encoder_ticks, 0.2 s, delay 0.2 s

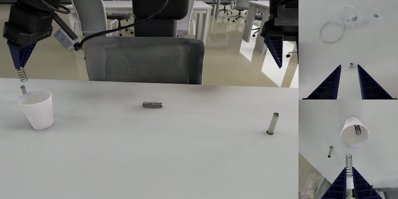R joints -94 -54 100 -83 98 -83 56, 421 -331 160, -2 -41 -91, 100 -5 0, 15. L joints 5 66 -11 -126 27 41 52, 420 301 172, 77 -16 -62, -21 -98 0, 39. Camera 884 7 334, -87 -5 -49, -5 100 0
983,1433,3182,1105,3164,1102,2688,15,2107,2794,1927,611,2354,2516,2636,39

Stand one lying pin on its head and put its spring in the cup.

969,1512,3224,1192,3141,1107,2693,0,2107,2794,1927,611,2354,2516,2636,40
